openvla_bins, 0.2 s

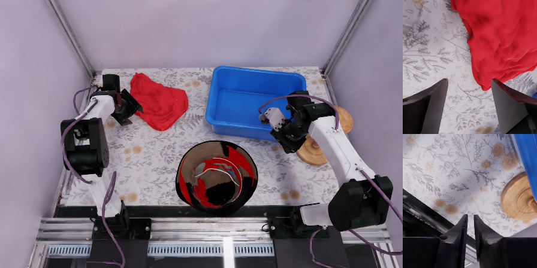R 297 51 910, -15 33 93, 64 -69 34, 10. L -276 -77 1088, 8 4 100, 72 -69 -3, 60. Camera 976, -2 -51 -86

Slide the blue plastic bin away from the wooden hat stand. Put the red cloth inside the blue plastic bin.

137 118 136 136 124 101 27 128 120 135 114 134 120 165
